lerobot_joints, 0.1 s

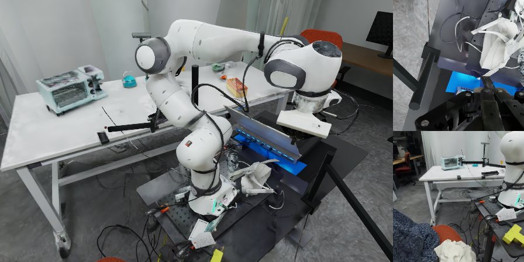R joints 104 -53 20 -151 28 97 -88, -195 -236 396, 10 -18 -98, 93 36 3, 0. Camera -478 425 890, 64 -51 -58, -62 -78 0
{"j1.pos": 104.2, "j2.pos": -52.9, "j3.pos": 19.6, "j4.pos": -150.5, "j5.pos": 27.8, "j6.pos": 97.4, "j7.pos": -88.4, "grip.pos": 0}

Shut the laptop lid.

{"j1.pos": 109.5, "j2.pos": -55.4, "j3.pos": 19.7, "j4.pos": -152.1, "j5.pos": 28.7, "j6.pos": 95.8, "j7.pos": -89.3, "grip.pos": 0}
